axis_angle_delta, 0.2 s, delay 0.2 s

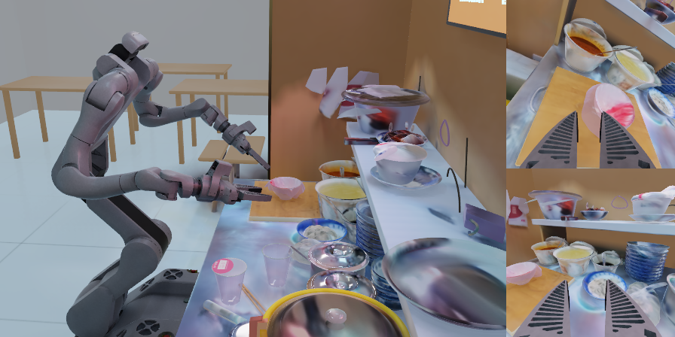R 514 -232 198, 82 51 -27, 53 -85 0, 65. L 485 251 124, 75 -25 -61, 5 -90 43, 40. Camera 656 -1757 849, -11 93 -34, 99 11 0

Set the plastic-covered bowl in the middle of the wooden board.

right position: 0.0 0.0 0.0; rotation: -0.32 0.55 0.77 0.1; gripper: 6.6
left position: 0.0 -0.1 0.1; rotation: -0.81 -0.48 -0.34 0.3; gripper: 4.2
